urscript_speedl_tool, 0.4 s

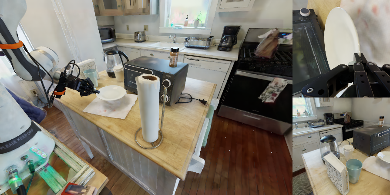R -299 364 597, 86 51 3, -51 86 -5, 3. Camera 448, -1 56 83, 100 2 0

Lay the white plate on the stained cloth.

speedl(in_tool([-0.001, 0.060, 0.038, 0.00, -0.01, 0.00]), a=5)
rq_move(255)
